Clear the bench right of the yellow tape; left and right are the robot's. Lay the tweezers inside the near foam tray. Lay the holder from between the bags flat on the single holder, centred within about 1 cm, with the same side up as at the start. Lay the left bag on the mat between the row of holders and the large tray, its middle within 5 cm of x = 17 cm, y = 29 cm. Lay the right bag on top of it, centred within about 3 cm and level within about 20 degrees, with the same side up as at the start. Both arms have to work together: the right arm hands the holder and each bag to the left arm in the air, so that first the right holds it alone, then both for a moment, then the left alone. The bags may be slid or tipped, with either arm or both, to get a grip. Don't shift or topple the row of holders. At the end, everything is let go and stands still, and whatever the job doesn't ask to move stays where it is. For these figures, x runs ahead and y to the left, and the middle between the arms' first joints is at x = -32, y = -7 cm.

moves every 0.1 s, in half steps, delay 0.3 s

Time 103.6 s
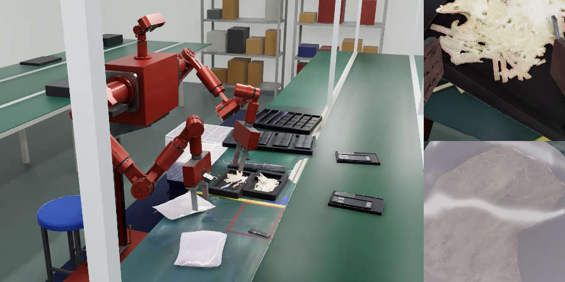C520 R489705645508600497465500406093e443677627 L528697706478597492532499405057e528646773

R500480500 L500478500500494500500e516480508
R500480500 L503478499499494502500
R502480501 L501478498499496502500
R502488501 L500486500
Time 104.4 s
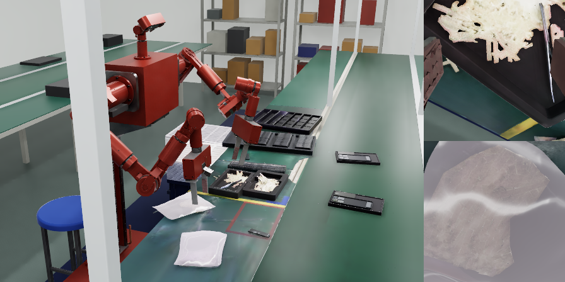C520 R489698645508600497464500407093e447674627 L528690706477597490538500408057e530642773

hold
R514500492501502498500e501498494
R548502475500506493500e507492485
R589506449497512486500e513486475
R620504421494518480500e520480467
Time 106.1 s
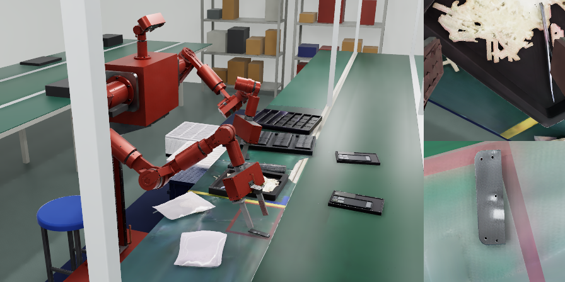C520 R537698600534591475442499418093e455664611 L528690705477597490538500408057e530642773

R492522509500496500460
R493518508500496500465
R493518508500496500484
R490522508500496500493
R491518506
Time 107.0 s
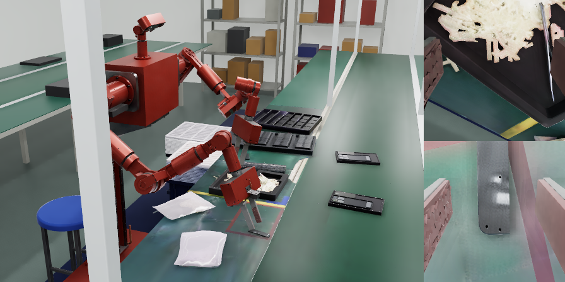C520 R535703602536591477445500416045e451667612 L528690705477597490538500408057e530642773

R500514500
R500512500
R500508500
R500506500
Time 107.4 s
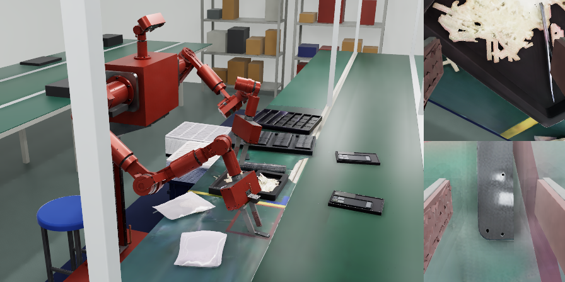C520 R535707602536591477446500416044e450669612 L528690705477597490538500408057e530642773

R500504500
R500502500500498500460
R500500500500498500460
R500500500500500500471e502502508
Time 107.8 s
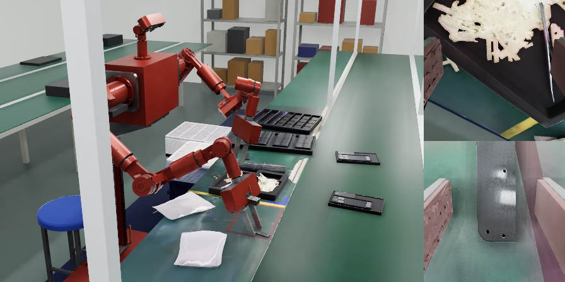C520 R535709602535591477446500416044e449669613 L528690705477597490538500408057e530642773

R500500500500500500481e501502510
R500500500500500500481
R500500500500500500481
R500492500
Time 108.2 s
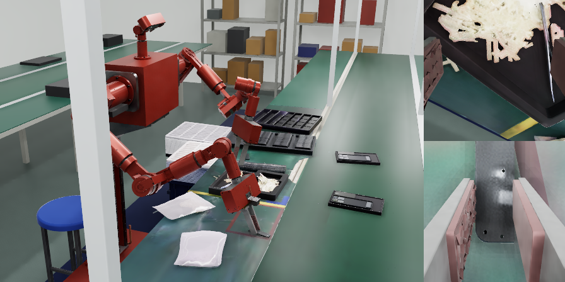C520 R536709602536590477446500416019e449670613 L528690705477597490538500408057e530642773

R500482500
R500476500
R500476500
R500476500
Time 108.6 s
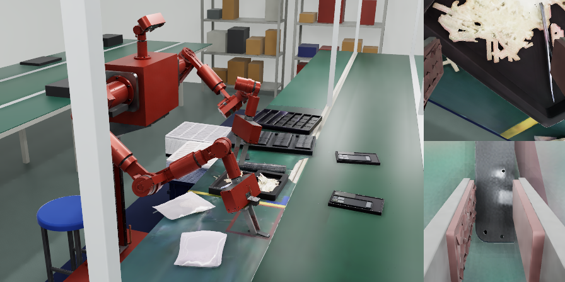C520 R535708602535591477446499416019e450669613 L528690705477597490538500408057e530642773

R500476500
R502476501
R502478501
R500476500
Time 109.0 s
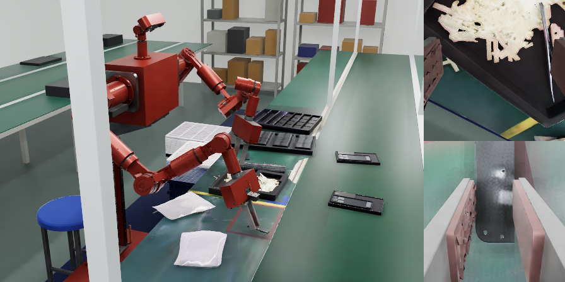C520 R535703602535591477446499416019e451668613 L528690705477597490538500408057e530642773

R500476500
R501476498
R502476501
R502486501
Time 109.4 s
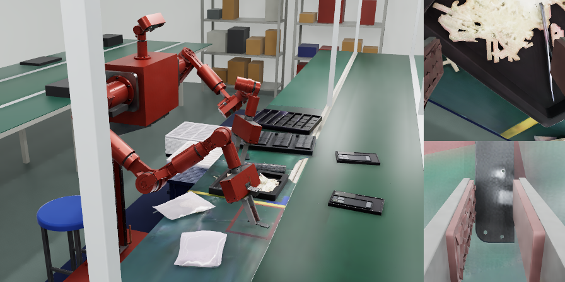C520 R535699602535591477446499416019e453666612 L528690705477597490538500408057e530642773

hold
hold
hold
R504502528500492500490e503500511
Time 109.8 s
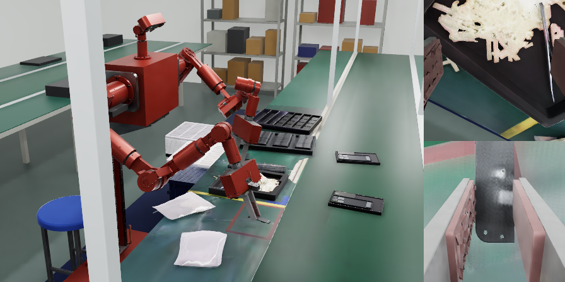C520 R535696602535591477446499416019e455664613 L528690705477597490538500408057e530642773

R513506606502472501490e509504536
R516508701502448501490e516504566
R501508776502428501490e516504589
R469502815502418501490e514502604
R434496811500416500490e509498606
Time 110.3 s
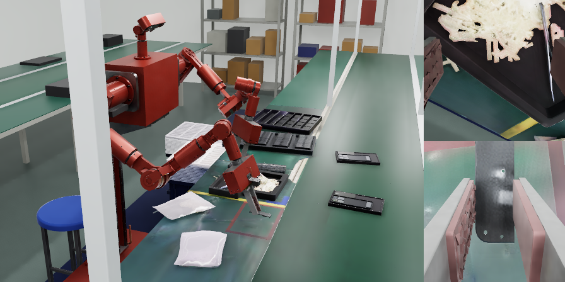C520 R538696623539591485463500407019e456665620 L528690705477597490538500408057e530642773

R412492777499422497490e502496597
R411490713499438497490e497494578
R437492628500462500490e498494550
R476496548500486500490e499498521
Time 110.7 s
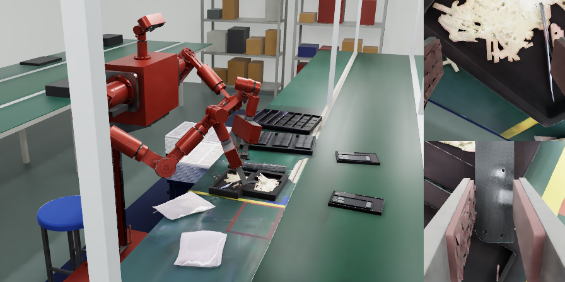C520 R526696686540591510523500403019e458665638 L528690705477597490538500408057e530642773

R496500507
hold
hold
hold
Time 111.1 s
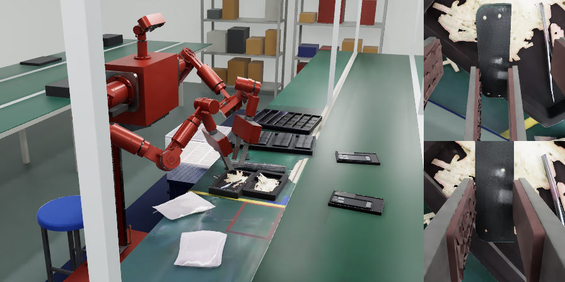C520 R518695703539591516539500408019e458664646 L528690705477597490538500408057e530642773

R502488501
R500478500
R500476500
R500476500
R500474500
R502474501e518480494
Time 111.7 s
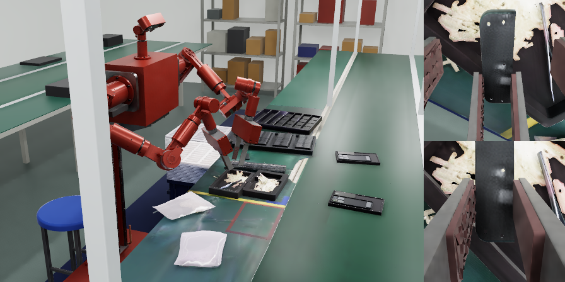C520 R518692702538591515539499408019e459663646 L528690705477597490538500408057e530642773

R501486503e514486492
R500496500
hold
hold
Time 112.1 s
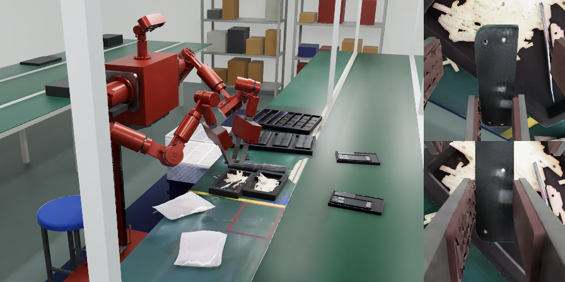C520 R518687703539591516539500408019e461660646 L528690705477597490538500408057e530642773

L500500500500500500460
L500500500500498500460
L500500500500498500460
L500502500500500500478
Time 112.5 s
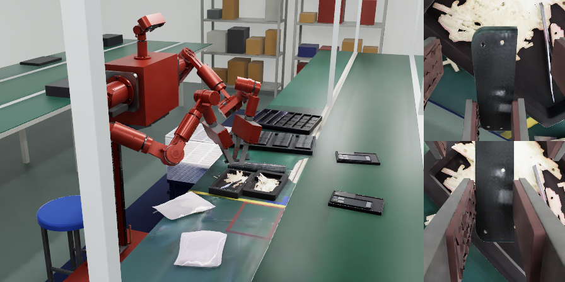C520 R518687703539591516539500408019e462659646 L528690705477597490538500408041e530642773

L500500500500500500482
L500500500500500500482
L500500500500500500482
hold
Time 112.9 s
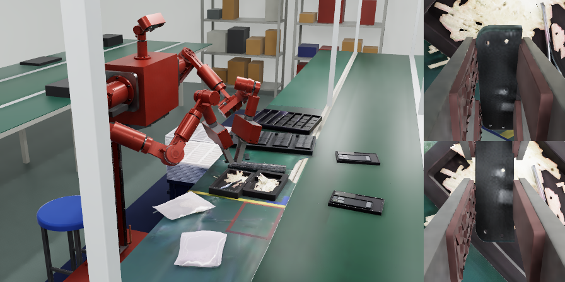C520 R518687703539591516538500408019e462659646 L528690706477597490539500408019e530642773

hold
hold
hold
R500500500500500500517
R500500500500500500517
R500500500500500500511
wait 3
R498488499500500500539
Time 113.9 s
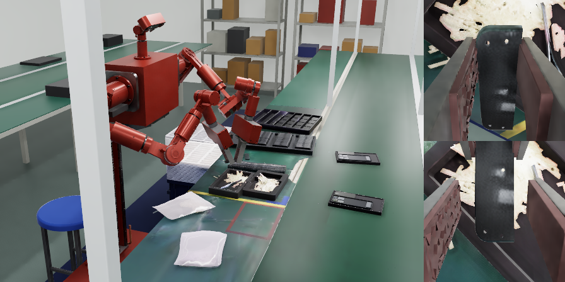C520 R518687703539591516538500408035e462659646 L528690706477597490539500408019e530642773

R497476498500500500539
R496482500500500500524
R496480500
R495474497
R497476498
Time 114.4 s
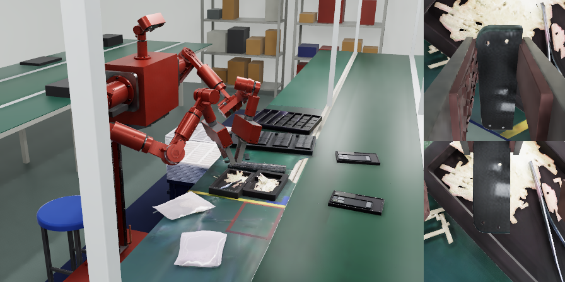C520 R517685702539591515539499408074e463658646 L528690706477597490539500408019e530642773

R500490500
hold
hold
hold
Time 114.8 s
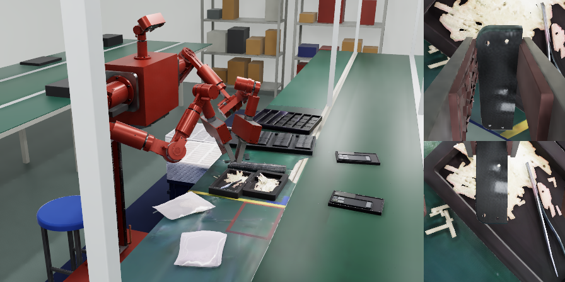C520 R517681701539591515539499408074e464656647 L528690706477597490539500408019e530642773

L502502501e500500500
L504502505501506498490e501500503
L505504510499512497490e502500504
L510506515498516496490e504504509
L513508522499520495490e504504512
L515510525499526495490e506504513
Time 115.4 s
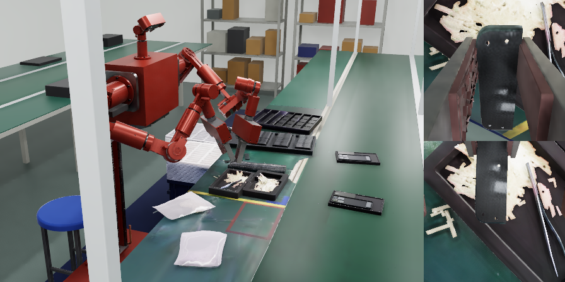C520 R517681702539591515539499408074e464656647 L528690706477597491535499406019e530642773

L517510529500530493490e507504516
L519512535500532493490e507506519
L521512538500536493490e507506523
L522512541500540493490e509506524
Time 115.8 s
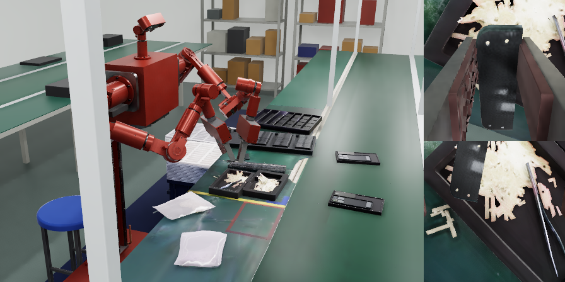C520 R517681702539591515539499408074e464656647 L531692711480598494516497401019e532643776

L523512544500544493490e508506526
L523514547501546494490e507508527
L524514549501546494490e508508528
L523512551501546494490e507508530
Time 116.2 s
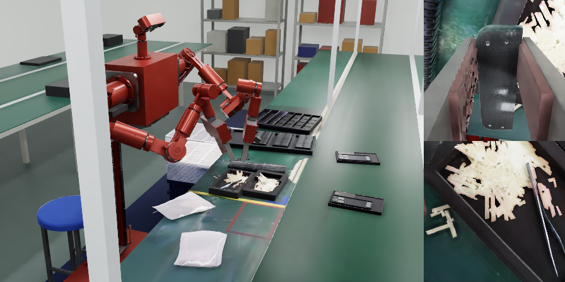C520 R517681702539591515539499408074e464656647 L535694719484599499485496401019e533644781

L522512553503548495490e507506530
L522512553505550496490e508504528
L522510553505550499490e507504530
L519508554505550499490e506506529
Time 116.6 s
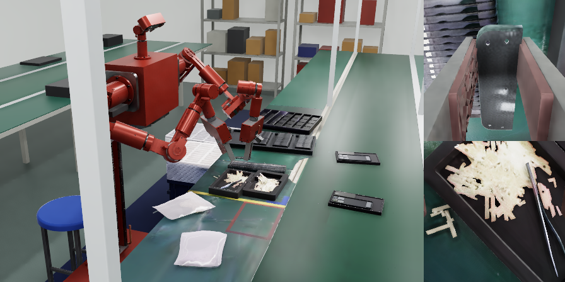C520 R517681702539591515539499408074e464656647 L540697729489599505451499413019e535646787

L519508554505548499490e505506531
L517508553507548500490e505504531
L517506550506546501490e506502529
L515506549506544501490e504504528
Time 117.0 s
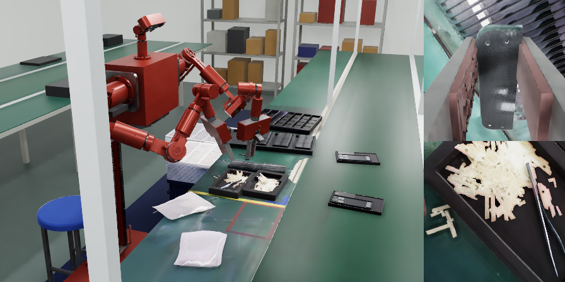C520 R517681702539591515539499408074e464656647 L544699740494599512422503438019e536647793

L514504546508542502490e503504525
L512504542507538504490e503502523
L511502539507534504490e503502523
L511502537505532503490e502500520
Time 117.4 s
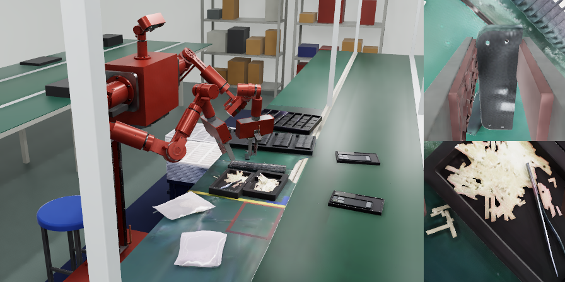C520 R517681702539591515539499408074e464656647 L546700750498598518405504468019e537647799

L507502530505528503490e502500520
L505502526505522503490e501500514
L504500521503518502490e501500510
L505500515503512502490e500500507
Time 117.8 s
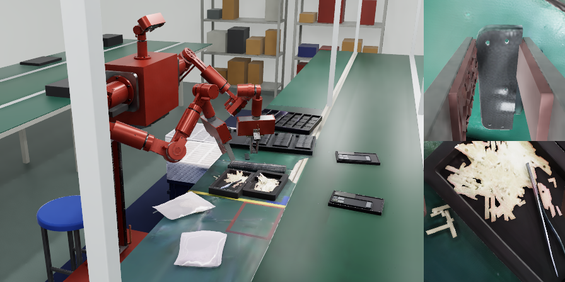C520 R517681702539591515539499408074e464656647 L548700758500597523400502492019e538648803

L504500509502508501490e501500503
Le501500503
hold
hold
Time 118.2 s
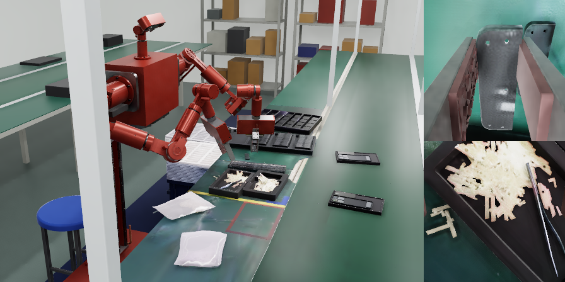C520 R517681702539591515539499408074e464656647 L549700761502597525400501502019e538648805

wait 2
L491508504
L483514509
L489510507e480532495
L489510507e476538493
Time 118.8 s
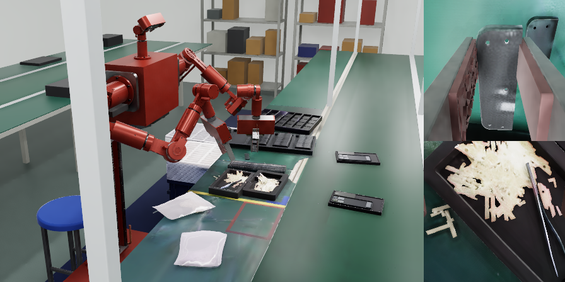C520 R517681702539591515539499408074e464656647 L548701762502597525400501503019e537649805

L480516509
L486510508
L488510509
L483514509e478528501
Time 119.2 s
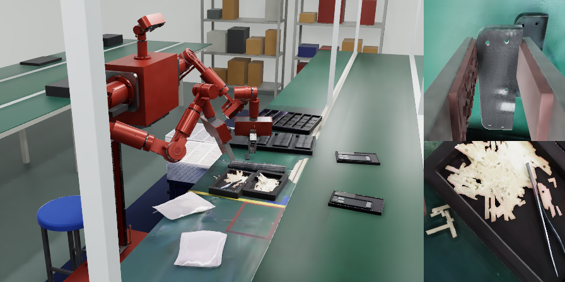C520 R517681702539591515539499408074e464656647 L545704763502597525400501503019e534654805

L489510507e480526495
L491514504
L491520506
L493514503
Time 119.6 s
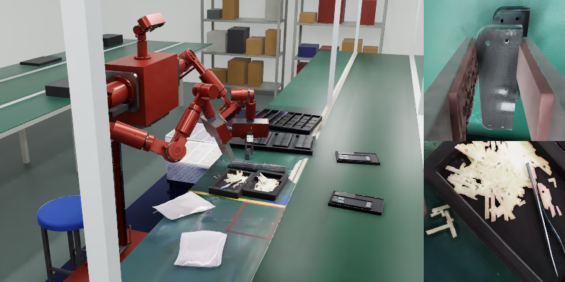C520 R517681702539591515539499408074e464656647 L542706765501597525400501503019e531658807

L497508501
L500508500e488514493
L500506500e486514492
L498504499
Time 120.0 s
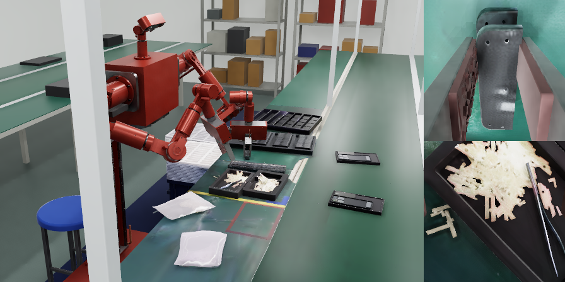C520 R517681702539591515539499408074e464656647 L541708766502597525400501503019e529661807

L500502500500498500516
L500502500500498500516
L500500500500500500510
hold
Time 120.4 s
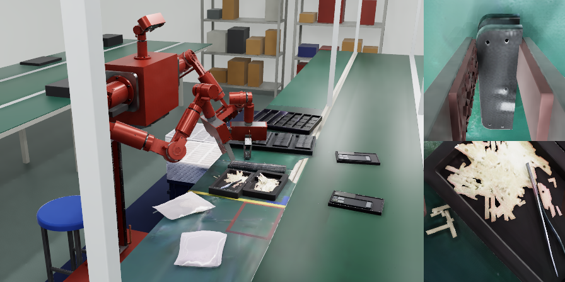C520 R517681702539591515539499408074e464656647 L541709766502597525400501503024e528662806

hold
hold
L500492500500500500516
L500482500500500500516
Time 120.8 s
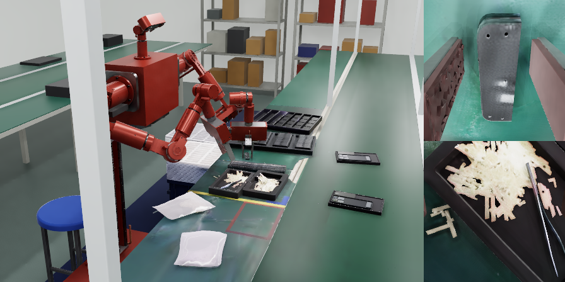C520 R517681702539591515539499408074e464656647 L541709766502597525400501503034e528662806

L500478500500500500506
L500478500
L500478500
L500478500
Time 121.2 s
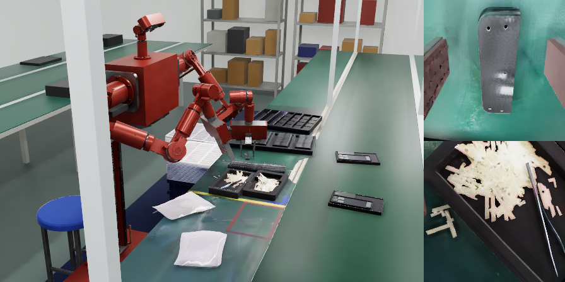C520 R517681702539591515539499408074e464656647 L541707766502597525400501503050e528661806

L500478500
L500480500
L501480498
L501478498e516478500
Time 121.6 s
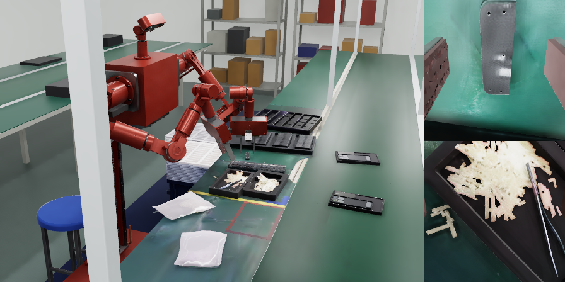C520 R517681702539591515539499408074e464656647 L541702766502597525400501502050e530660804

L500486500e514482504
L501496503
hold
hold
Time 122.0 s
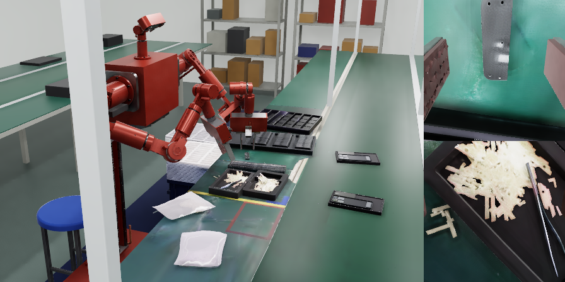C520 R517681702539591515539499408074e464656647 L541698766502597525400501502050e531658803

R496502500502500501500e498504499
R487506499509500508500e491512495
R475514499517498515500e485522491
R464520497524498522500e476532486
R455522494533498527500e466542482
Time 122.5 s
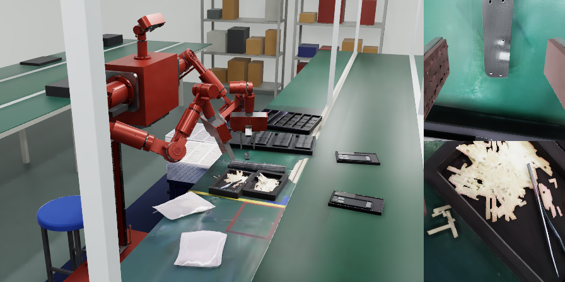C520 R516681702537591518539503408074e463658646 L541698766502597525400501502050e532657804

R448520490540500531500e456550480
R444516480546502532500e446556477
R443512470551504528500e434560474
R443508456553508525500e423562472
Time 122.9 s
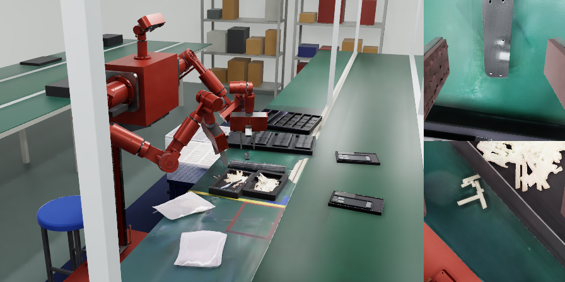C520 R507685701519590540537531412074e456666643 L541698766502597525400501502050e532657804

R444506443555510521500e413560471
R445506425555516517500e404556470
R444506408551522512500e395550469
R438506395545524506500e389542471
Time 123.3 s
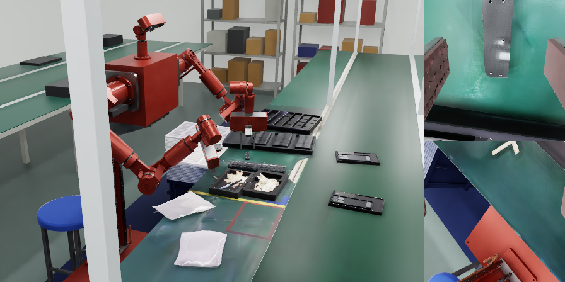C520 R495687692507570571524568431074e441677637 L541698766502597525400501502050e532657804

R432508384537526501500e387534471
R426510378530530497500e384524472
R420508377522532495500e384516472
R415504381516530493500e387506471
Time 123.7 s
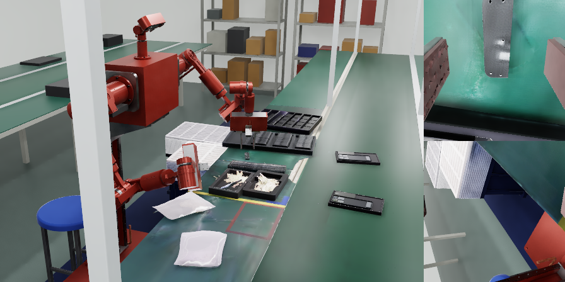C520 R482688670517543589511589455074e419686631 L541698766502597525400501502050e532657804

R414500387507528492500e395498472
R417494398502524492500e405492475
R422490413498520492500e416488477
R430488427495518492500e427486482
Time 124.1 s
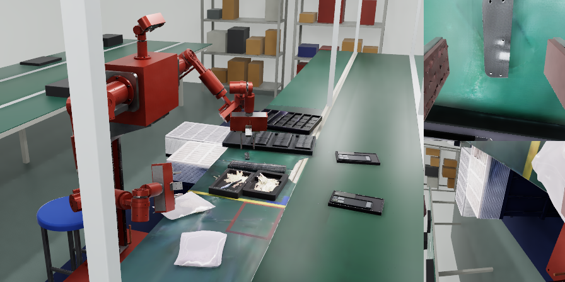C520 R465688645539530587507593464074e396688626 L541698766502597525400501502050e532657804

R443490444494514494500e441486485
R458492461494508494500e458488489
R474494477497504498500e476492493
R489496491e492498498
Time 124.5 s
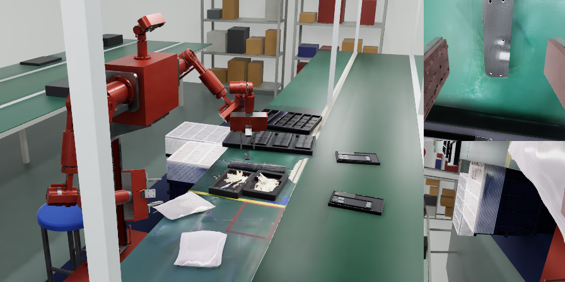C520 R450686630552530580508592461074e381686622 L541698766502597525400501502050e532657804

hold
hold
hold
hold
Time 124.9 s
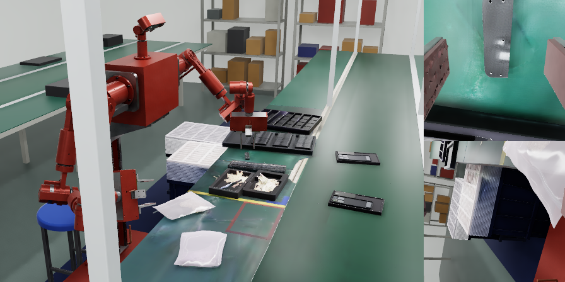C520 R447685627553530579508591459074e377685622 L541698766502597525400501502050e532657804

R505510503508506498500e494502517
R515534514525520497500e482502561
R518568525544538501500e469496605
R509596536549548508500e463486627
R495604544541546513500e465476619
R488576535528530512500e477480580
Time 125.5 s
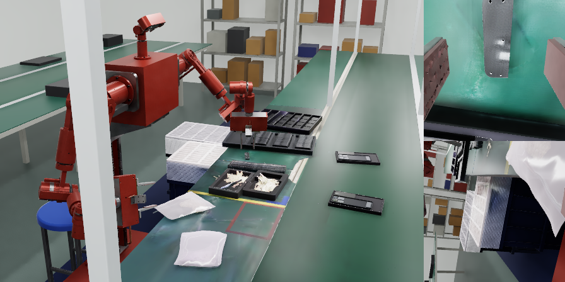C520 R449692630565516575505597475074e374684632 L541698766502597525400501502050e532657804

R492530516513512506500e493490531
R499504502
hold
hold
